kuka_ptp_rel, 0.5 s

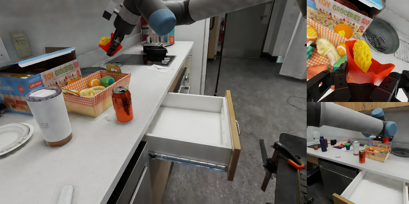R joints -194 -57 70 -142 -78 -46, 862 -29 213, 65 5 -76, 46 -82 34, 40. Camera 293 496 359, 51 -72 -47, -83 -56 -4

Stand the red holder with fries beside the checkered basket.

PTP_REL {A1 -11.79, A2 4.63, A3 5.37, A4 -24.05, A5 19.29, A6 15.60}
GRIP(0.8)
